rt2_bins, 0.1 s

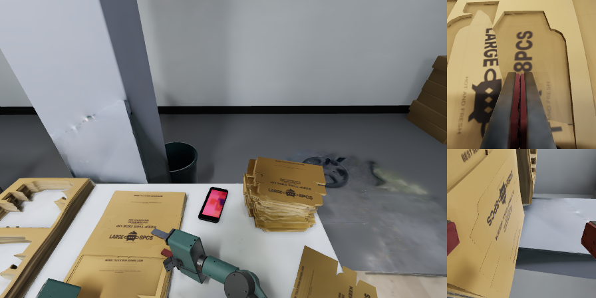R 552 183 90, 46 87 -17, 8 14 99, 86. L 353 297 55, 3 -75 -66, -100 -4 -1, 0. Base. Camera 204 -1 682, 81 0 -58, 0 -100 0

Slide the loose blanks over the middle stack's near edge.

0 128 128 128 128 128 128 0 127 128 128 128 128 128 255 128 128 128
